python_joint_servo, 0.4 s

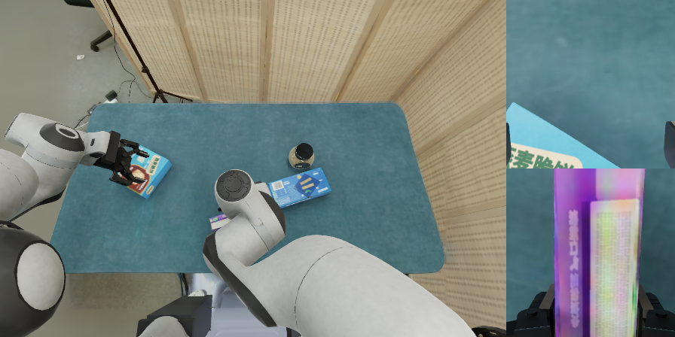R joints 23 5 12 -146 -2 150 64, 370 15 109, -1 0 -100, -95 -31 1, 36. L joints 3 22 20 -118 -44 116 94, 529 347 133, 1 -56 -83, -100 -3 1, 85. Camera 239 -21 859, 37 0 -93, 0 -100 0
right.servo_j([0.397, 0.085, 0.218, -2.547, -0.030, 2.622, 1.113])
right.gripper.move(0.036)
left.servo_j([0.049, 0.377, 0.350, -2.061, -0.767, 2.025, 1.634])
left.gripper.move(0.085)

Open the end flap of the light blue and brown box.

right.servo_j([0.465, 0.177, 0.221, -2.451, -0.082, 2.624, 1.398])
right.gripper.move(0.000)
left.servo_j([0.157, 0.537, 0.355, -1.817, -0.718, 1.866, 1.713])
